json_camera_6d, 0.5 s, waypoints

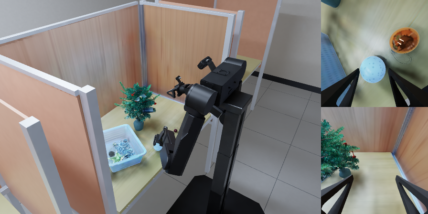R 86 -127 1800, -75 -2 66, 59 -48 65, 99. L -10 267 1656, -34 55 76, 93 32 18, 67. Camera 1197, 0 -83 -56
{"right": {"position": [0.086, -0.127, 1.800], "rotation": [-0.301, -0.879, -0.370, 0.589, -0.476, 0.652], "gripper": 0.099}, "left": {"position": [-0.010, 0.267, 1.656], "rotation": [0.146, -0.771, 0.620, 0.930, 0.320, 0.179], "gripper": 0.067}}

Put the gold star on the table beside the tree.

{"right": {"position": [0.086, -0.127, 1.800], "rotation": [-0.301, -0.879, -0.370, 0.589, -0.476, 0.652], "gripper": 0.099}, "left": {"position": [-0.060, 0.195, 1.571], "rotation": [0.159, -0.790, 0.592, 0.932, 0.319, 0.175], "gripper": 0.067}}
